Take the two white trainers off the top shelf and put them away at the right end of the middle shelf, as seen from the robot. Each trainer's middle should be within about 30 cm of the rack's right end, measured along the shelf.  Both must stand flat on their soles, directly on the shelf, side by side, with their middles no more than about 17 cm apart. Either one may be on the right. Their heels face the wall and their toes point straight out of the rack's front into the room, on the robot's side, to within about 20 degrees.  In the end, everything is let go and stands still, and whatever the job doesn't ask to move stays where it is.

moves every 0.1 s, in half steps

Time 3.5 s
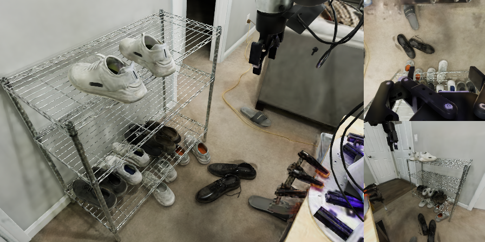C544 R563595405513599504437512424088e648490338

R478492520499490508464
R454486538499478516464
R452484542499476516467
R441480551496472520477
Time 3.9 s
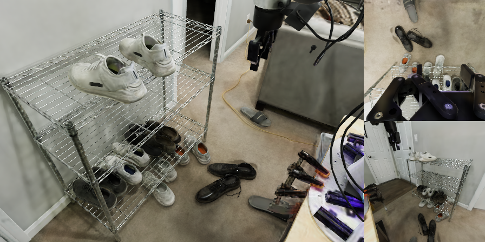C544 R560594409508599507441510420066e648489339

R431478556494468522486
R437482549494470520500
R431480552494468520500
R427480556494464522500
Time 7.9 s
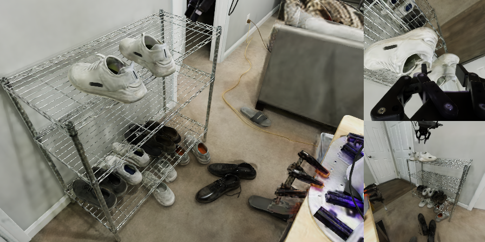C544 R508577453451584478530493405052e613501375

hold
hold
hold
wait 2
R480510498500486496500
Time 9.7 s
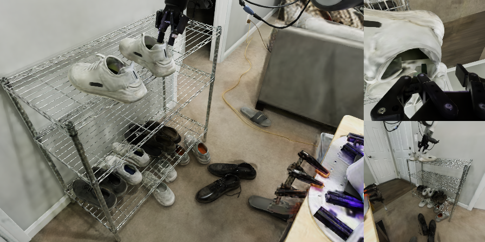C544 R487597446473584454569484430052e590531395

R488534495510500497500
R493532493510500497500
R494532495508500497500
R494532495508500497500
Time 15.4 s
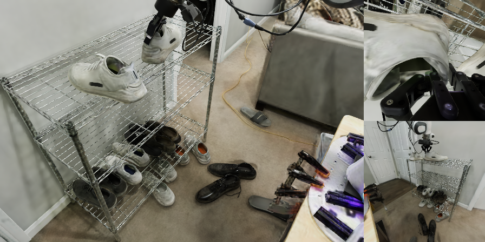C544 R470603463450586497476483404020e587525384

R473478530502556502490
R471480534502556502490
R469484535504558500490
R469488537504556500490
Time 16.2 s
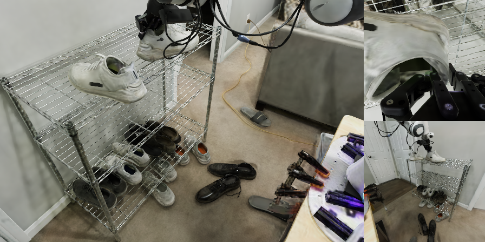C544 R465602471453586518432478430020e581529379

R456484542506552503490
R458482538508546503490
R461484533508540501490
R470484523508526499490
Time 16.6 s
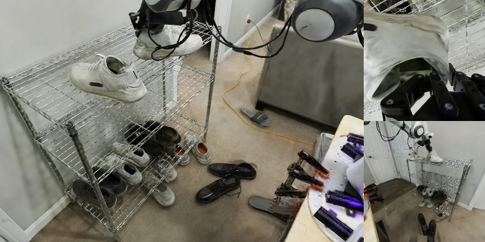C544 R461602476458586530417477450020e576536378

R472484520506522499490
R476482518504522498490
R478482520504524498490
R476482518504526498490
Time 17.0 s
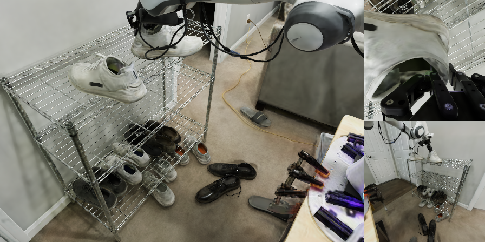C544 R460602479461586533413476458020e575540379

R479484514504520498490
R481484508506514497490
R486484505506508497490
R490484503506504497490
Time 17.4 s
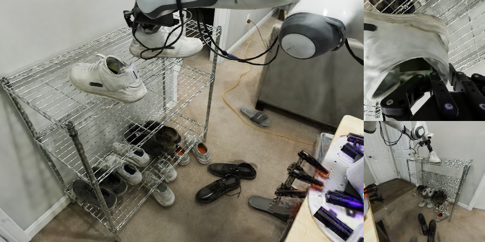C544 R458602480463586536410476465020e574545380

R492482501504502496490
R494482501504502496490
R494484501
R496490502
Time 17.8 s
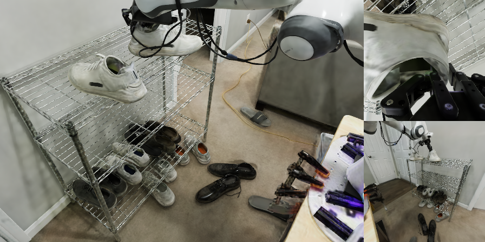C544 R457600480464586537409477465020e573546381

R498498502
hold
R502504502
hold
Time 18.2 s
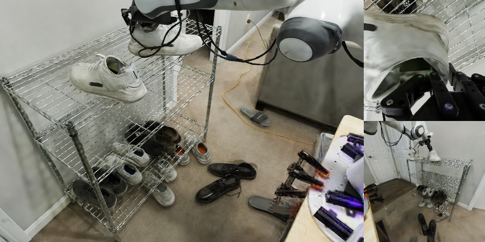C544 R457600480465585538409478465020e573547381

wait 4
R499506494500496500490
R497512492500492498490
R497518488498488498490
R497518488498488498490
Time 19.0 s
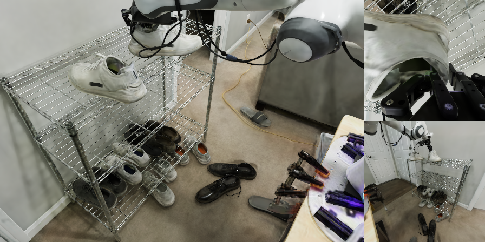C544 R457601480465586538409479464020e573547381

R497520488498488498490
R497520488498486498490
R497522488498484498490
R497522488498484498490
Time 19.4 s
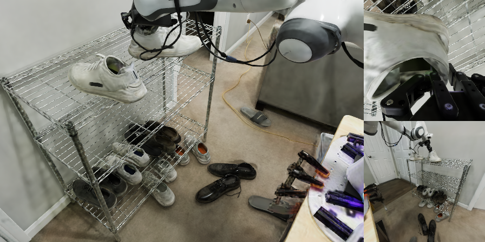C544 R456603479465586536410480461020e573547381

R499516490498488500490
R499512492498490500490
R499508494498492502490
R499506494498492502490
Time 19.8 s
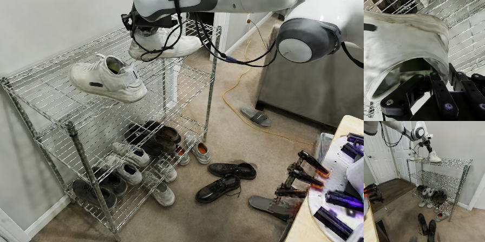C544 R456604479465587536411480459020e573548381

R499506494498494502490
R499506494500494502490
R499504494
R498502496
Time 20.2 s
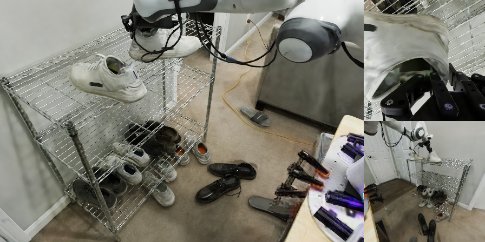C544 R456605478464587535412480458020e573548382

R500500496
hold
hold
hold
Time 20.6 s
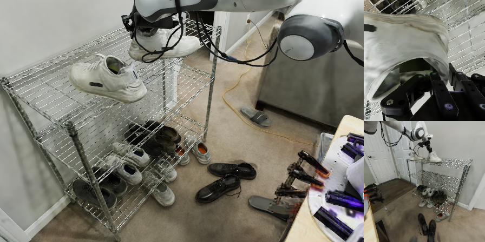C544 R456605478463586534412479457020e573546381

hold
R500502500500500500532
R500502500500500498532
R500502500498500498532
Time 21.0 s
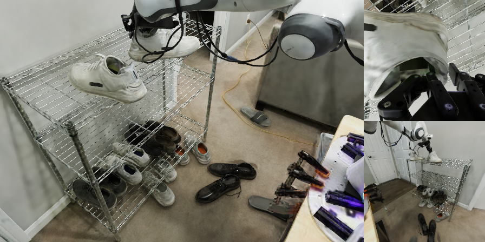C544 R456605478462586535413479456029e573546381

R502502500498502498523
R502502500498502500514
R502502500498502500505
hold
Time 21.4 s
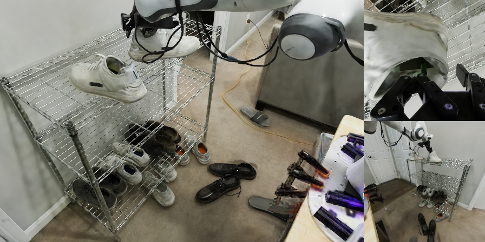C544 R456605478462586535413479456053e573546381

hold
hold
hold
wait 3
R511472489
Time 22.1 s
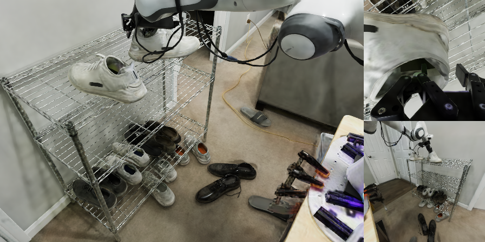C544 R456605478463586534412479456052e574545381

R522442478
R537416467500498500500
R550400456
R572414464504480502500
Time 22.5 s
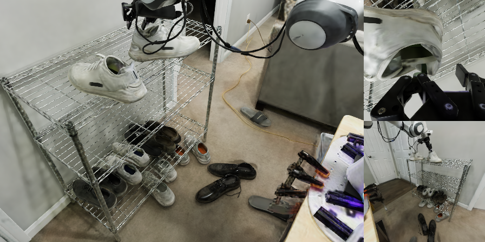C544 R458596477461586535412478457052e575539378

R589434474510466505500
R597464489513454509500
R595484493513448511500
R589492492515446513500
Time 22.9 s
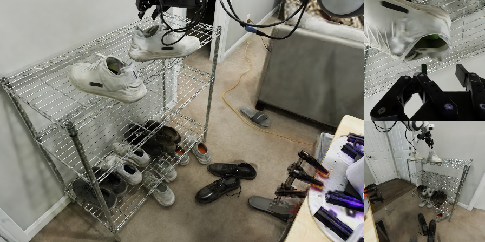C544 R471586478451582530423477440052e585522376

R583490493517444516500
R579486495519444516500
R576482499519446516500
R574480503521446516500
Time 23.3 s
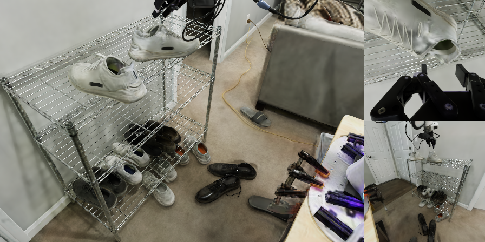C544 R480586480440577521441475424052e594514380

R572482506523448516500
R570488506521446516500
R568490508521446516500
R565492514519446516500
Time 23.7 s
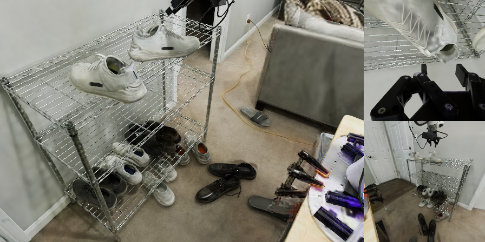C544 R492584484428569509467478408052e604511386

R563494518521448516500
R556496521521448516500
R552496527521448516500
R545498534520448518500
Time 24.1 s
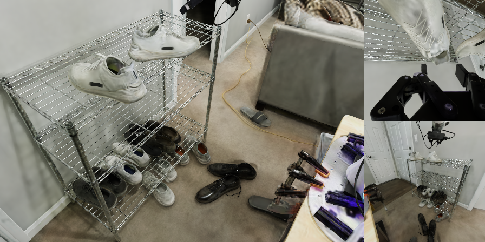C544 R501583486423564496490482402052e610511390

R540502542520450518500
R534510547518452518500
R526514547517458516500
R518516544517464514500
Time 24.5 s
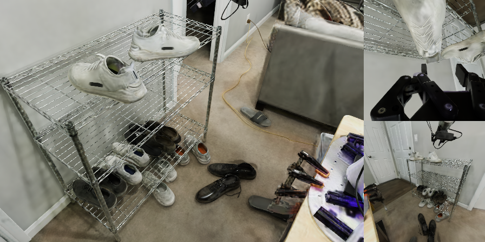C544 R510582490421558481515489402052e613515398

R505516535513476509500
R503514530511480507500
R504514526512482505500
R508512527512482503500
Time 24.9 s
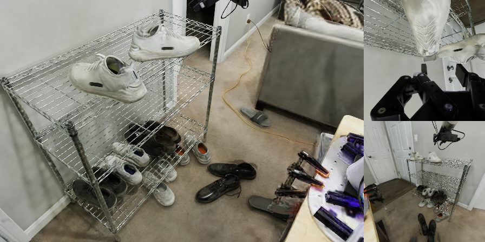C544 R511582493420555475526493404052e614521404

R514514527512482503500
R516516528510482503500
R516518528510482503500
R512518527510486501500
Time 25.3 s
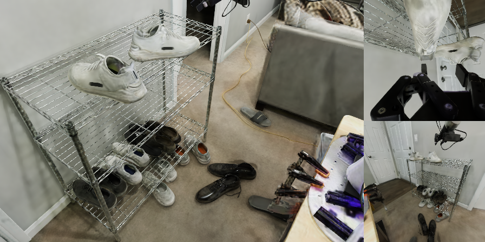C544 R514582494421553469534497406052e615525407

R506518525508490501500
R500518520508494499500
R499516516508496499500
R499516514506496499500
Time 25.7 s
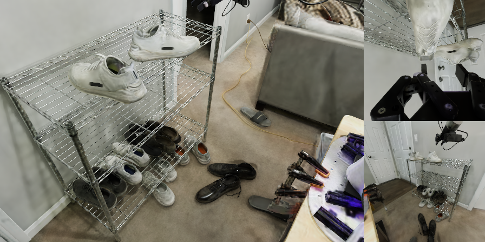C544 R514582495421553468536498407052e615527409

R501516512506496499500
R501514512
R501510508
R499506506
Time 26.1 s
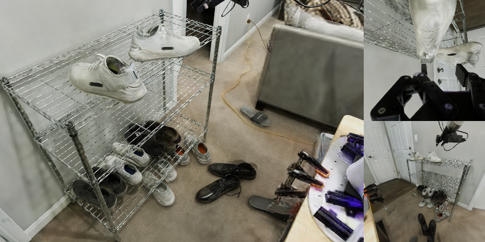C544 R515584497422554468538500408052e615529411

hold
hold
hold
hold
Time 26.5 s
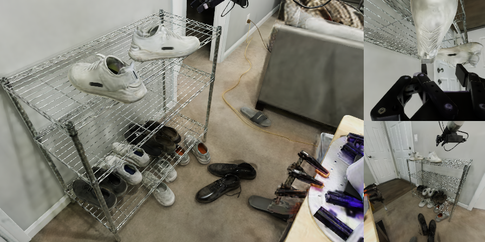C544 R514584497422554468538500408052e615530411

hold
hold
R477516490500500498536
R453532482500500498536
R438542478500500498533
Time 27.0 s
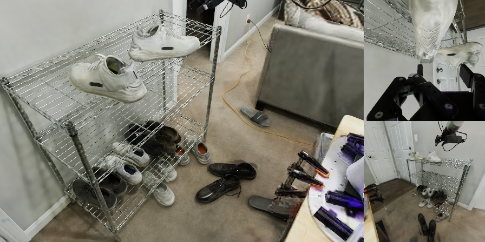C544 R513585496422554467539500408064e614530411

R424554479500500498524
R417560480500500498515
R423556487502502498506
R424558491
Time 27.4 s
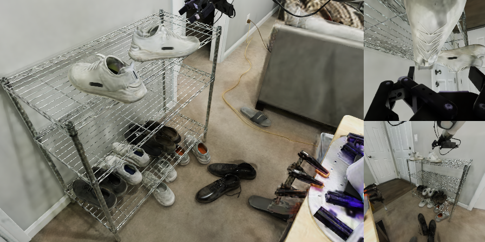C544 R502592491423554465541499409088e609534411

R424556491502502498500
R438546494
R442546497
R450542499
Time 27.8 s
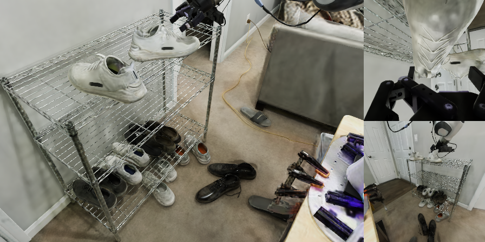C544 R493600488424554464543500410088e605541412

R456540500
R466530503500506498500
R470526503500506498500
R472522503500506498500
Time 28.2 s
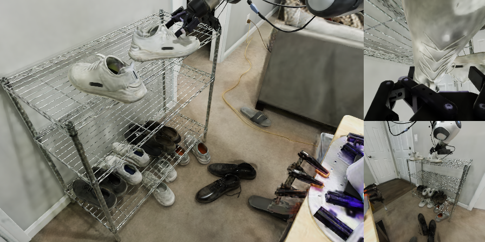C544 R489604486424554464543500410088e603544412

R474520504500506498500
R474520502500506498500
R474520502500506498500
R476520502500506498500
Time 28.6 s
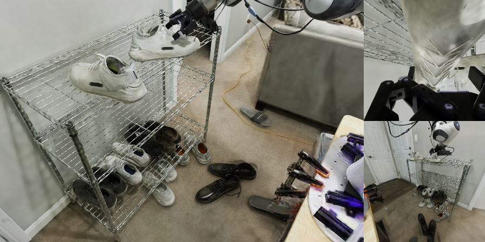C544 R487606486424554464543500410088e601546412

R476518502
R480516504
R482512504
R485508507
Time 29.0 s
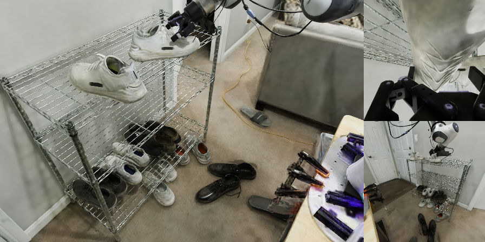C544 R485608485424554464543500409088e601547412

R487506507
R489504507
R489504507
R490504505
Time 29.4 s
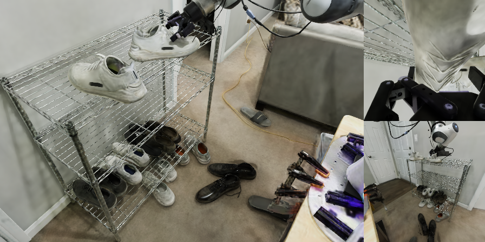C544 R485608486423554465542501409088e600547412

R492504501
R496504502
hold
hold
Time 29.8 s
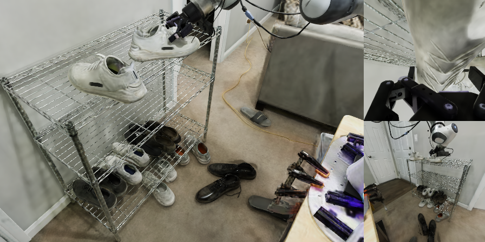C544 R483609486423554466540500408088e600548411

R504500502
R504500500
R504500500
R504500500
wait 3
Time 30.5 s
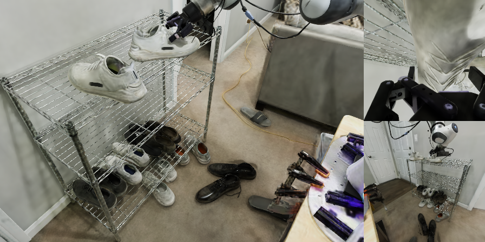C544 R483609486423554467540500408088e600548412

hold
hold
R502498498500498500460
R502498498500498500460
R502498498500498500460
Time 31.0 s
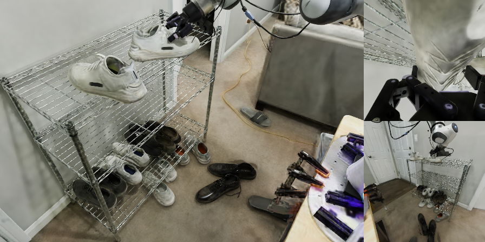C544 R483609486423554466540500408079e600548412

R500500498500500500460
R500500498500500500460
R500500498500500500460
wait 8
R504476496
R509452493
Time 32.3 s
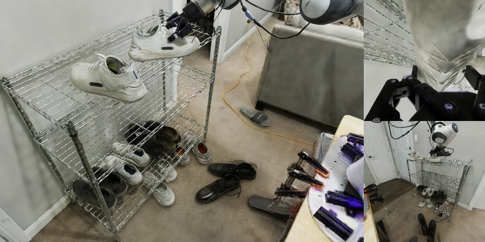C544 R483609486423554466540500408079e600548412

R509452493
R509456493
R509468493
R509478495
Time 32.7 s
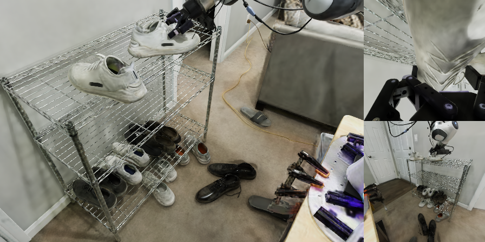C544 R484605486423555467540501408079e600545411

R509486495
R506486497
R506486497
R504486498
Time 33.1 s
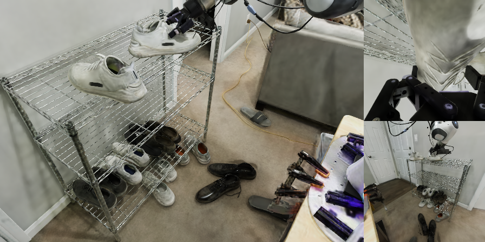C544 R484604485423555467540501408079e600544410

R504490498
R502494498
hold
hold
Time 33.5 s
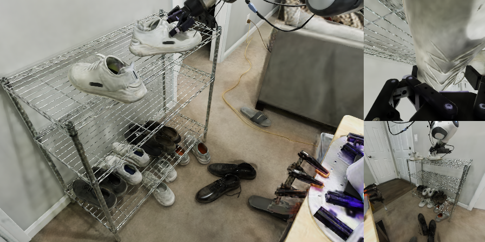C544 R485603485423555467540500408079e601542410

hold
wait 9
R525502490
R552502477500502500490
R577500465500504500490
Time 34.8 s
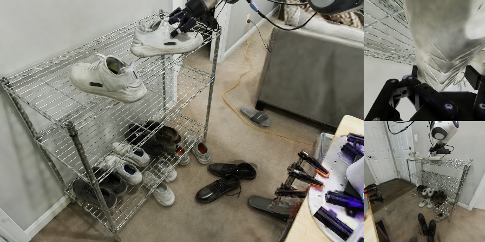C544 R488604484424555465540498408079e603540410

R575496465
R582490459504508502490
R585490453506508503490
R593492448506510503490
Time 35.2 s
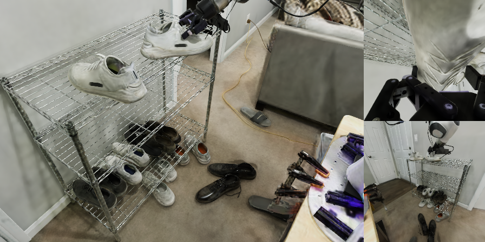C544 R498604480423555466539497408079e608529407

R578494455506510503490
R582494455506510503490
R587496454506510503490
R595496452506510503490
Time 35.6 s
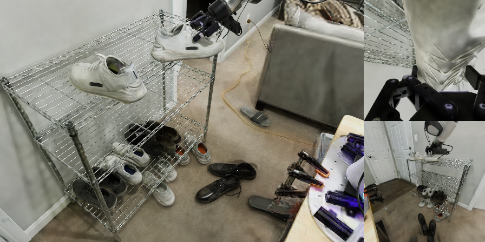C544 R509604475423555467537497407079e614519402

R580496461506510503490
R583502467506512503490
R587510472508514503490
R595518474508516503490
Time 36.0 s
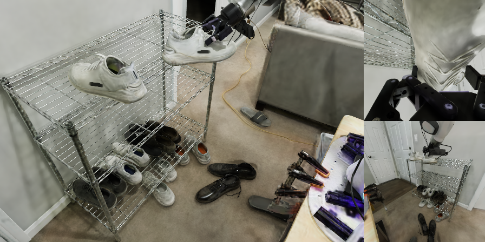C544 R519604470422554469535497406079e619512397

R580514481508514503490
R573528495508516503490
R565542510508520503490
R566560520508522503490
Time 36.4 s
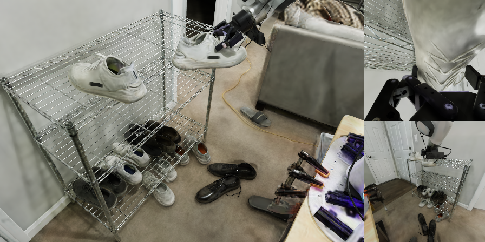C544 R529609468420554473530497405079e622508395

R555552519508518501490
R550558529506518501490
R541564538508518501490
R540576548508520503490
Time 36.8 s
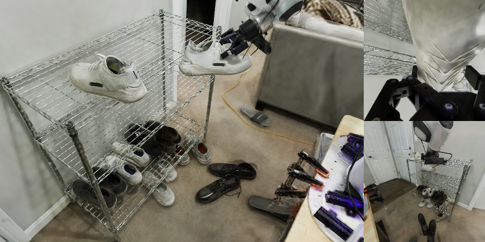C544 R537618470419555480522497403079e624509396

R532568543508518503490
R536574545506518501490
R538578550506518501490
R539582554508520501490
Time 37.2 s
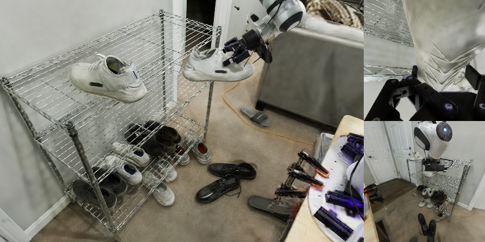C544 R541629474417554485515497401079e624513401

R534568551508516501490
R533572553508516501490
R535576557508518501490
R539584562508520501490
